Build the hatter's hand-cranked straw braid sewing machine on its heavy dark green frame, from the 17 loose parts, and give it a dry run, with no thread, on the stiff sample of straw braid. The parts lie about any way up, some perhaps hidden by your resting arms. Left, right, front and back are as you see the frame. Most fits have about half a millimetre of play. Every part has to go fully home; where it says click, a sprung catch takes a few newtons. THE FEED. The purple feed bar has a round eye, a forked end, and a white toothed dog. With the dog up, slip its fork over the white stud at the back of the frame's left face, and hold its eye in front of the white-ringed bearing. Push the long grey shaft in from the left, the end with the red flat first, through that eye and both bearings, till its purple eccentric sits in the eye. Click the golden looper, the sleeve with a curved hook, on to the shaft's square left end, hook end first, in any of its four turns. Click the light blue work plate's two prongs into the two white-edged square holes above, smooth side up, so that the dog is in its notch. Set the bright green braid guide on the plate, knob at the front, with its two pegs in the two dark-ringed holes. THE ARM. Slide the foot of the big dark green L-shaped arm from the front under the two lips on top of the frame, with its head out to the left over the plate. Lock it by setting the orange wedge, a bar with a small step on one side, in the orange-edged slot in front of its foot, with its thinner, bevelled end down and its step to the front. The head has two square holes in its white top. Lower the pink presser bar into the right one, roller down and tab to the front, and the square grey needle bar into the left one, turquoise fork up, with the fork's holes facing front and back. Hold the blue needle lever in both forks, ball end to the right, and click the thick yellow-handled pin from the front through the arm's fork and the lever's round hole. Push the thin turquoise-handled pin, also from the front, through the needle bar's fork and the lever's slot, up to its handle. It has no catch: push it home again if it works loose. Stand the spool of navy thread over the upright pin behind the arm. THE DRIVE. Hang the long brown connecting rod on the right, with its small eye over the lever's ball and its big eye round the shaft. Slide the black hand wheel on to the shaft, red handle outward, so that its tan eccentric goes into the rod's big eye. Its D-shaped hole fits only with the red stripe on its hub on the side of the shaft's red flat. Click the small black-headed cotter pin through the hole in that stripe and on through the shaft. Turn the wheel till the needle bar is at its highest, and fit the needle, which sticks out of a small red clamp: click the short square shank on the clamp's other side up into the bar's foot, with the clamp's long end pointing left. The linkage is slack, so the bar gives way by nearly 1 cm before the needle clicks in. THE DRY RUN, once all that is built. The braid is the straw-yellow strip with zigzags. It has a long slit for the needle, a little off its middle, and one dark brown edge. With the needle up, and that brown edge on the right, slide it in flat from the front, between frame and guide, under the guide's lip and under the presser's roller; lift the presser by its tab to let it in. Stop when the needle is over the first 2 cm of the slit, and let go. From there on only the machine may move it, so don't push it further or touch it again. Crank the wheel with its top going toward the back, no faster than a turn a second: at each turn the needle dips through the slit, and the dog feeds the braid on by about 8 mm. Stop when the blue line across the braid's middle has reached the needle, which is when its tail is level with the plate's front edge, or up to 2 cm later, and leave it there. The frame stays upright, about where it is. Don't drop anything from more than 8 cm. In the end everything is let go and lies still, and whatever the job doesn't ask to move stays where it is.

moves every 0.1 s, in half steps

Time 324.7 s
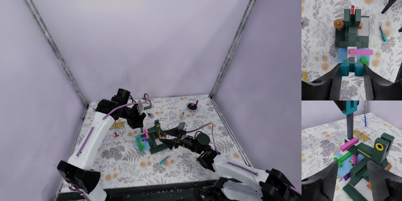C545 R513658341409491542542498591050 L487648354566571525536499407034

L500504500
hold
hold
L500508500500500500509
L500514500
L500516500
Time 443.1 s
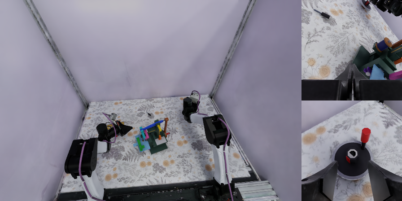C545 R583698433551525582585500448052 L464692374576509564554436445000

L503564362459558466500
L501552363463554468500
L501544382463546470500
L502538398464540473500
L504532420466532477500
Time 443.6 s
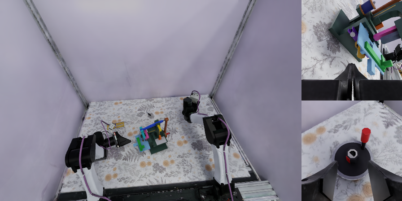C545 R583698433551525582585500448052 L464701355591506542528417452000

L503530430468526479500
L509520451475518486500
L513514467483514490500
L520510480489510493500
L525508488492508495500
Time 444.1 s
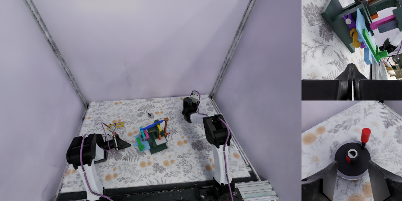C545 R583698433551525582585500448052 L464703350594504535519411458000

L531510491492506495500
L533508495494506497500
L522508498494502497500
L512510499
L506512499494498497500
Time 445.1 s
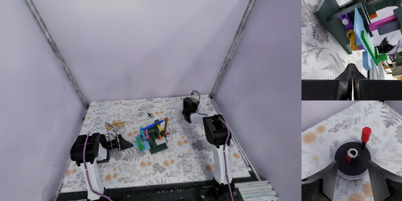C545 R583699433550526582585500448052 L469703350595503532517410460000

L502508496
L500508498
L500504498
hold
hold
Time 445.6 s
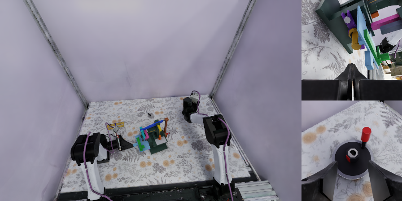C545 R583699433550526582585500448052 L469704350595504532517410461000

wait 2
L508500503
L516500506
L523498508
L527496511
L517492512
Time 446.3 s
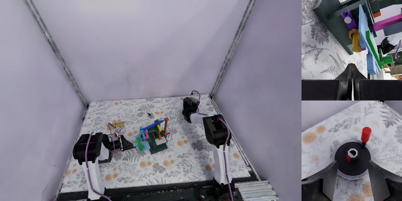C545 R583699433550526582585500448052 L473705350595504531517409462000

L515492515
L512490517
L514490517
L516488518506498499500
L516486520506498499500
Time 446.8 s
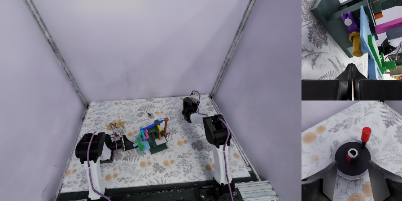C545 R583699433550526582585500448052 L476706350595505531517409463000

L516486522506498499500
L510486521506498499500
L504486520508498499500
L500486518506498499500
L498486516506498499500
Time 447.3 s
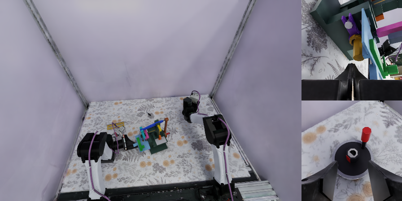C545 R583699433550526582585500448052 L478706351595505531517409463000

L498484516508498499500
L498484516508498499500
L499486514506498499500
L499490508
L500496504
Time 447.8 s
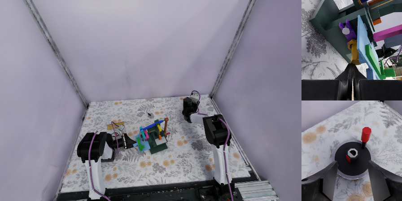C545 R583699433550526582585500448052 L477704353595504532517410460000

hold
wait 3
L504500500
L508500501
L510498501
L512498501500502500500
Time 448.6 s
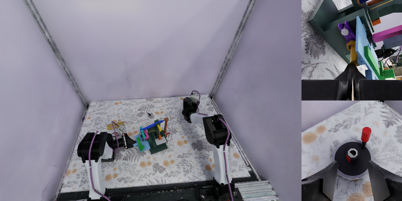C545 R583699433550526582585500448052 L478704353595503532517410460000

L512498501
L514498501
L516496504502504500500
L520496504
L500500500500500500500
hold
L500500500
hold
R509512513500502498500
R516522524
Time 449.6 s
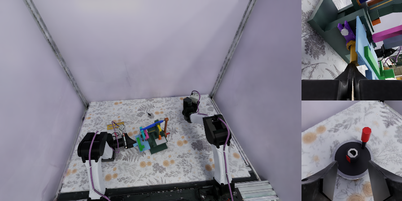C545 R583698433550526582585500448052 L478704353595503532516410460000

R515526528
R519536532
R521552530
R521560528494502497500
R518556526494502497500
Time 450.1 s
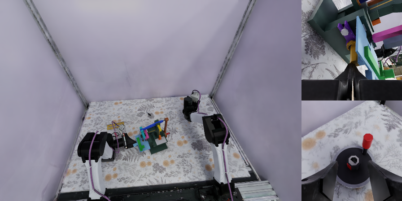C545 R585700437551525582585501447052 L478704353595503532516410460000

R516546524
R514540519
R514542519
R516546520
R516548520
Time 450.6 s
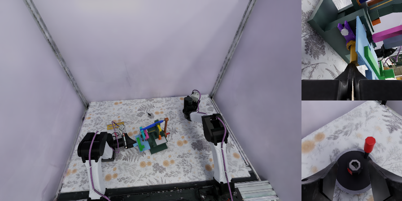C545 R586701439552525582584502446052 L478704353595503532516410460000

R515546515
R511540511
R509536511
R507532511
R507532509
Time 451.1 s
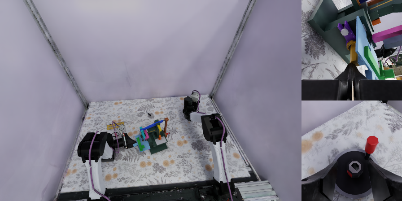C545 R587705441552525582584500446052 L478704353595503532516410460000

R508522503
R504508502
R500494502
R498492502
R498494502
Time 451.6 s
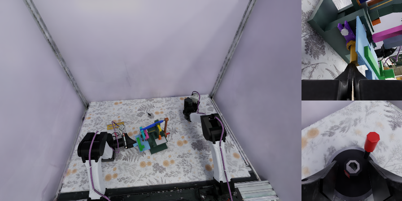C545 R588707441552526581584499446052 L478704353595503532516410460000

R498494500
R498496500
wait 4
R498498500500500500460
R498498500500500500460
R498498500500500500460
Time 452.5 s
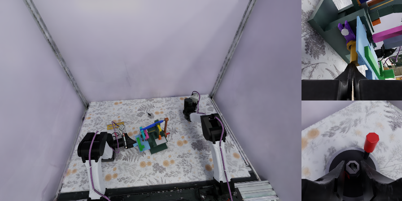C545 R588707441552526581584499446026 L478704353595503532516410461000

R498498500500500500475
R498498500500500500475
R500498500500500500475
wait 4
R500490498
R500480498
R500470498
R500458498
R496434496502498504490
R493410493503494510490
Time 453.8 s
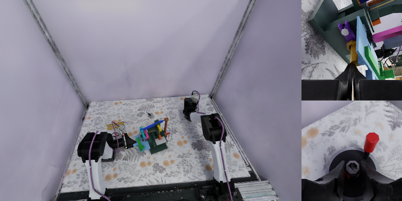C545 R588707441552528581585497447026 L478704353595503532516409461000

R461398464502480544490
R434390437504466581490
R412418395498462610490
R402458368486464625490
R398508350472470630490
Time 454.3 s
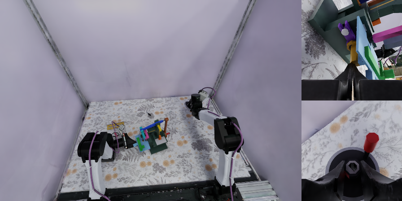C545 R577690427519545587585537462026 L478704353595503532516409461000

R389548337458474629490
R386560324450480624490
R389546321448486620490
R390522327449492612490
R393504335452496604490
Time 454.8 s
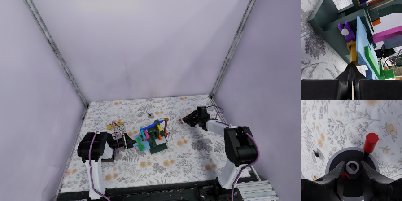C545 R560702396474567569550570450026 L478704353595503532516409461000

R398500366460498585490
R404504386465500567490
R421502426480500546490
R430496453491498531490
R458486478500500520490
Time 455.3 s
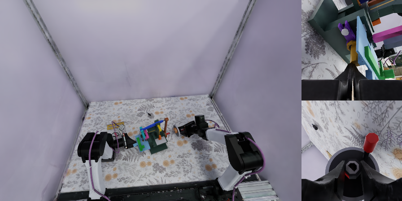C545 R547705378455569557528571436026 L478704353595503532516409461000

R477480492505500515490
R488482495505500511490
R491486491503498508490
R491490489503498506490
R491490489503498506490
